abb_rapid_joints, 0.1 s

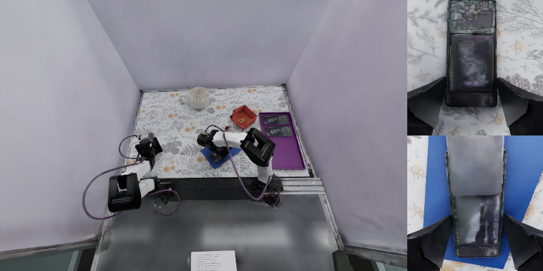R joints 55 108 68 -56 30 100, 226 -80 23, 38 -36 -85, -69 -72 1, 76. L joints 5 63 10 15 -14 -10, 261 365 20, 74 32 -59, 39 -92 -1, 76. Camera -179 -20 952, 49 4 -87, -3 -100 -6
T_ROB_R: MoveAbsJ [55.0,108.3,68.4,-55.8,30.4,100.3], vmax, fine, tool0;
T_ROB_R: g_MoveTo 76.2;
T_ROB_L: MoveAbsJ [4.9,63.3,10.3,15.1,-14.5,-10.3], vmax, fine, tool0;
T_ROB_L: g_MoveTo 76.2;

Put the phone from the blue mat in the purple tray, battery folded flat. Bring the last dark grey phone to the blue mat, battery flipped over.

T_ROB_R: MoveAbsJ [55.0,106.5,70.8,-59.8,30.6,100.3], vmax, fine, tool0;
T_ROB_R: g_MoveTo 57.6;
T_ROB_L: MoveAbsJ [4.8,58.1,13.6,6.7,-14.6,-10.2], vmax, fine, tool0;
T_ROB_L: g_MoveTo 57.8;
